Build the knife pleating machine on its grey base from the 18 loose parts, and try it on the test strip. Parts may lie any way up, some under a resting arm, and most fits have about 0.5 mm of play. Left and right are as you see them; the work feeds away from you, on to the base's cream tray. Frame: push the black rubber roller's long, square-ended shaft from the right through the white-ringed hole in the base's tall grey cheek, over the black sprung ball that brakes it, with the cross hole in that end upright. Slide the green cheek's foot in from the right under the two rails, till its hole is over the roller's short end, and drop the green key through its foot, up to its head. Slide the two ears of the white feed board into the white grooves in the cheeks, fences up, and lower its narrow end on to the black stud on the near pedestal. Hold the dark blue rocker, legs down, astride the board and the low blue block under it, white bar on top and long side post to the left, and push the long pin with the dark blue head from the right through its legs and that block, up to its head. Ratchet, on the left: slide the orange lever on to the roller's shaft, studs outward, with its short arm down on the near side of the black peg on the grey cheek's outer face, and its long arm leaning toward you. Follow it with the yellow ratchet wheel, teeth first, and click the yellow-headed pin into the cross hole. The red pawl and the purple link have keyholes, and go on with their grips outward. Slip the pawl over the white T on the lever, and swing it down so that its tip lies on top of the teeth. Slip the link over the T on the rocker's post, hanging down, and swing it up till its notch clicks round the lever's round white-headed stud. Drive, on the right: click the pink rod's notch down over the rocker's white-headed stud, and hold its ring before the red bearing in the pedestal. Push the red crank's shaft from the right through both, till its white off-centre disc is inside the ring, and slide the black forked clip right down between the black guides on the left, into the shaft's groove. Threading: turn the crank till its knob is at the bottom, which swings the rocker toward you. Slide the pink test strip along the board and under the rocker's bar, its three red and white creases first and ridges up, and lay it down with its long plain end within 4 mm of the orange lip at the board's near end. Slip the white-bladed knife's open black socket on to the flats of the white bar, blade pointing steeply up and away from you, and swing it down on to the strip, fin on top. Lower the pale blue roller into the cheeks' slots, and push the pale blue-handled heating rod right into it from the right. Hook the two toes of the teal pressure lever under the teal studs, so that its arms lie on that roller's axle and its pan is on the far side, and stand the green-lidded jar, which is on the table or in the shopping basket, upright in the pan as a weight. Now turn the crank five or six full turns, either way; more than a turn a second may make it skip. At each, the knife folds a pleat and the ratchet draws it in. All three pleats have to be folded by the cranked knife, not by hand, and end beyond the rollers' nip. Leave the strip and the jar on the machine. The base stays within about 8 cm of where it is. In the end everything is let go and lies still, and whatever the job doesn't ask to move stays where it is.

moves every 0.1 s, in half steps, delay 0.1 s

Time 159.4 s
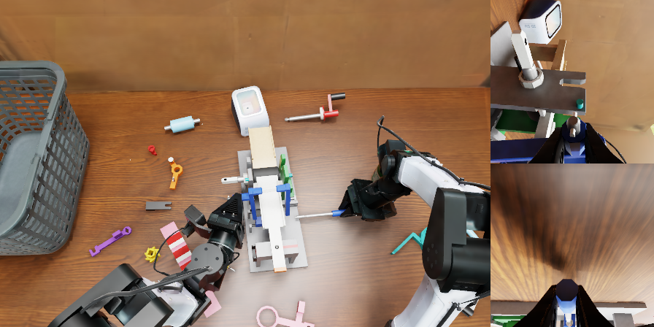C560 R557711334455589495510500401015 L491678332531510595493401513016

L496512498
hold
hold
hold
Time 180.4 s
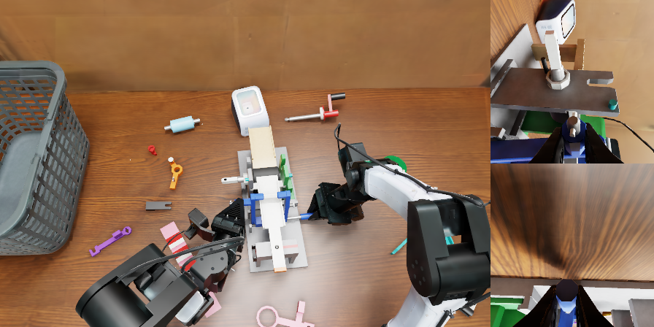C560 R536711332450587495511501401015 L492685332531513594499401514016

R518514499499502490490
R518514499499502490490
R518514499499502490490
R506502498498502496490
R496492496498502502490
R486488499498502504490
R482484499498502506490
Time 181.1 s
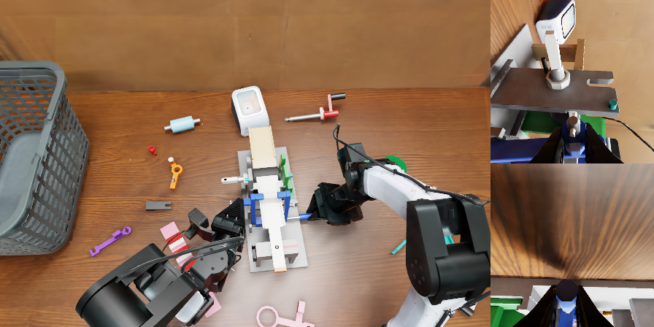C560 R536711332450587495511500401015 L492685332531513594499401514016

R484484499500502506490
R484484501500500506490
R480484499502500506490
R482484501502500506490
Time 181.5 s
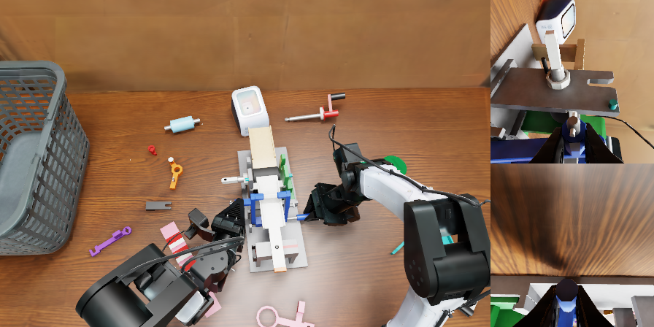C560 R533711332450587495511500401015 L492685332531513594499401514016

R480484499500500506490
R478484499500500506490
R478484499502500506490
R484484501502500506490
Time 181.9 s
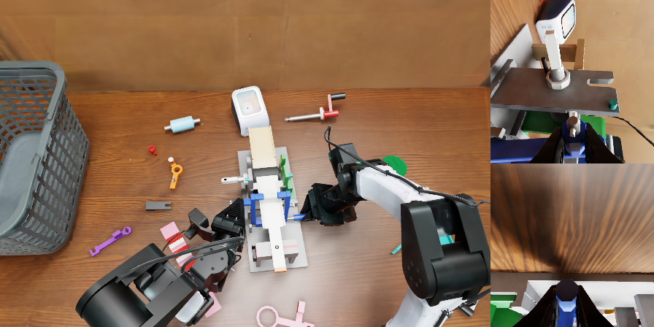C560 R531711331450587494511500401015 L492685332531513594499401514016

R490484501500500506490
R492484500502500506490
R492484500502500506490
R494484500502500506490
R494484500502500506490
R494484500502500506490
R494486500502500506490
R494486500502500506490
R494486500502500506490
R494486502
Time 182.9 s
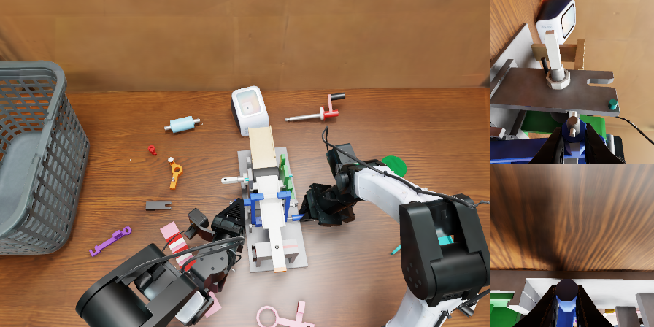C560 R531711331450587495510500401015 L492685332531513594499401514016

R494486502
R494488502
R486488501 L500500498500498500529
R478488501 L500500498500498500529
R472486500 L498500500500498500518
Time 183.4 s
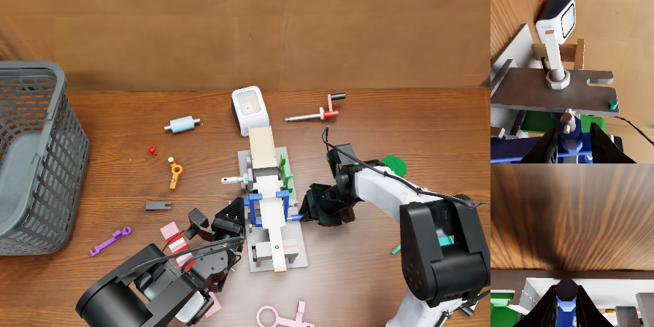C560 R531711331451587495510500401015 L492685332531513594499401514043

R468486500500498508490
R464484498500498508490
R458484496501498510490
R454482496499496512490
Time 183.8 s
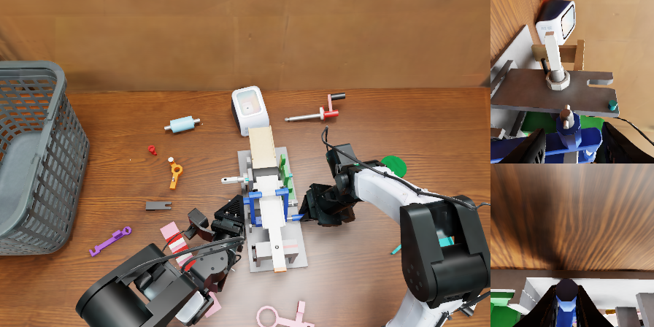C560 R531711331451587496510501401014 L492685333530513594499401514043

R450482495499496514490
R450482495499496514490
R450482495499496514490
R450482495497496514490
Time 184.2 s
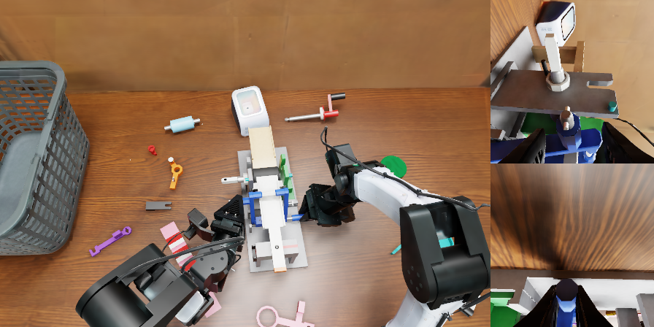C560 R531711331452588496510501401014 L492685333530513595499401514043

R452482495497496516490
R452480497499496516490
R452482495499496516490
R452482495497496516490
R452482495497496516490
R454482496497496516490
R454482496497496516490
R454486492497496514490
R455492490497494512490
R457496490495494510490
R451496489495494510490
R447496489495494510490
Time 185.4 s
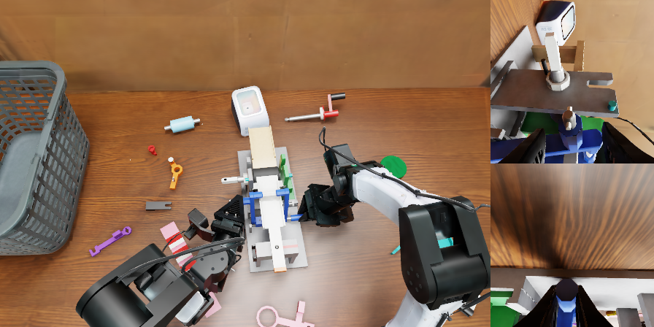C560 R530711331452588496510501401014 L492685332530513594499401514043

R447496489495494510490
R449496489495494510490
R453496488495494512490
R457496490495494512490
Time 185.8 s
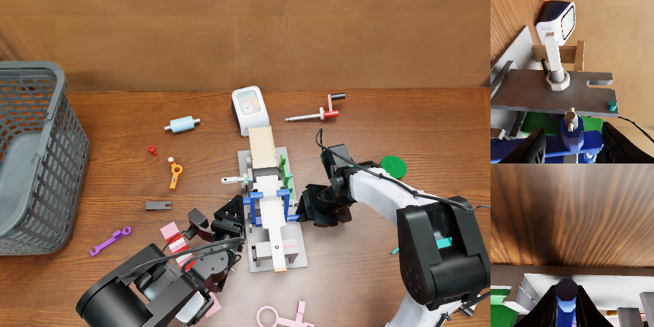C560 R528711331452588496510501401014 L492685332530513594499401514043

R459496490495494512490
R459496490495494512490
R461496490495494512490
R461496490495494512490
R461496490495494512490
R457500488495494512490
R453502486495492512490
R453502486495492512490
